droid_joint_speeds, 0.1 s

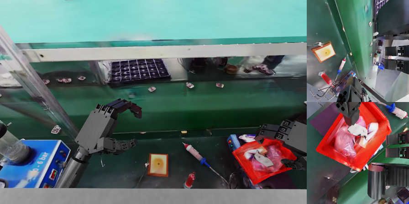R joints 3 33 70 83 -101 -98 -14, 305 -480 196, 8 -5 -100, -95 -30 -6, 76, tips -59 -50 146, -81 -136 145, -57 -156 143, -6 -90 64. L joints -67 -77 -46 136 107 -16 66, 318 75 329, 11 -70 -71, 98 -3 19, 71, tips -58 71 137, -71 150 129, -49 176 130, -11 105 32. Torso joints 88. Base. Camera 59 2 755, 66 1 -75, 0 -100 0

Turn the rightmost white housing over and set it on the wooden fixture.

[0.28, 0.00, -0.16, 0.11, -0.05, 0.06, 0.05, 0.36, 0.000, 0.000, 0.000, 0.000, 0.000, 0.000, 0.000, 0.000, 0.000, 0.000, 0.000, 0.000, 0.00, 0.00, 0.00, 0.00, 0.00, 0.00, 0.00, 0.44, 0.000, 0.000, 0.000, 0.000, 0.000, 0.000, 0.000, 0.000, 0.000, 0.000, 0.000, 0.000, 0.000, 0.000, 0.000, 0.00]
